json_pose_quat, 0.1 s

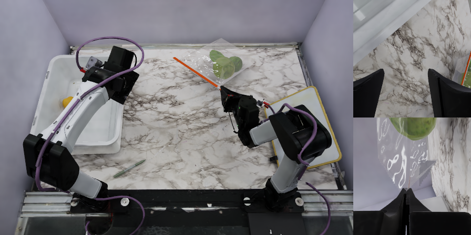R 409 -157 129, 97 11 -22, -24 20 -95, 2. L 357 205 222, 61 19 -77, 74 -49 47, 64. Camera -195 16 970, 50 2 -87, 0 -100 -2
{"right": {"position": [0.409, -0.157, 0.129], "rotation": [0.509, -0.519, 0.583, -0.363], "gripper": 0.002}, "left": {"position": [0.357, 0.205, 0.222], "rotation": [0.087, 0.798, 0.498, 0.327], "gripper": 0.064}}

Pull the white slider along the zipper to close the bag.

{"right": {"position": [0.433, -0.199, 0.119], "rotation": [0.406, -0.459, 0.625, -0.483], "gripper": 0.000}, "left": {"position": [0.360, 0.286, 0.207], "rotation": [-0.074, 0.840, 0.440, 0.310], "gripper": 0.069}}
